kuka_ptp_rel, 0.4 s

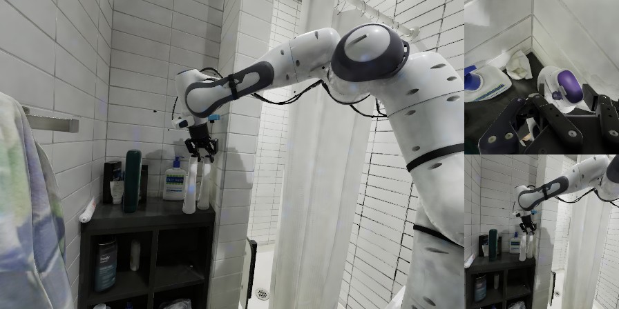R joints 15 22 17 -85 -35 105 -93, 653 219 495, 25 -41 -88, -75 -65 9, 59. Camera -23 520 583, 84 -54 -7, -53 -84 10

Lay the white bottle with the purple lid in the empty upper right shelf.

PTP_REL {A1 0.06, A2 -0.08, A3 -0.05, A4 -0.11, A5 -0.11, A6 0.02, A7 0.23}
GRIP(18.8)
